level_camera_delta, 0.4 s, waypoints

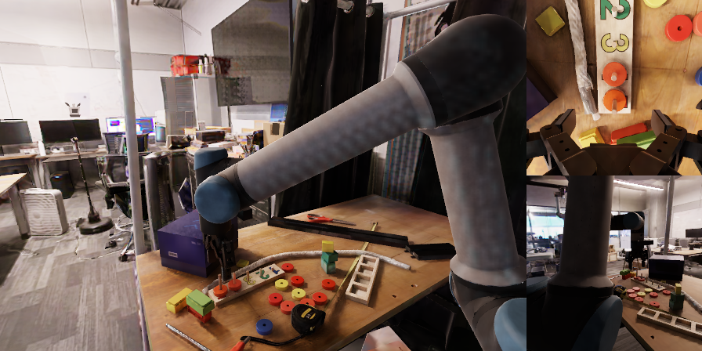R -122 387 591, 0 100 0, 54 0 -84, 85. Camera 471, -1 24 97, 100 3 0

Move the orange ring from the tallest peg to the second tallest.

R501552499500500500461
